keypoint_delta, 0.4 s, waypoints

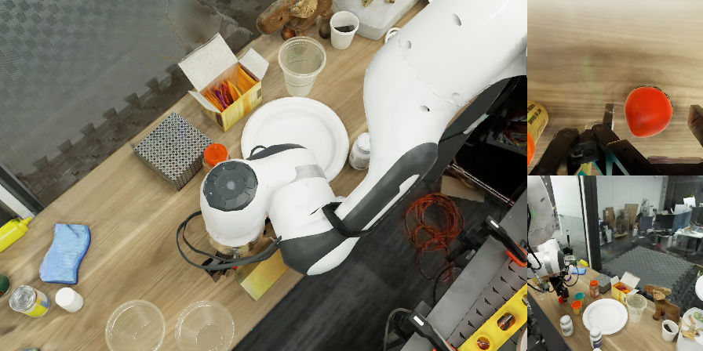R -45 958 265, 0 100 0, -71 0 -71, 64. Camera 989, 0 91 41, 100 0 0

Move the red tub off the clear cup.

R502498500496500498503501504
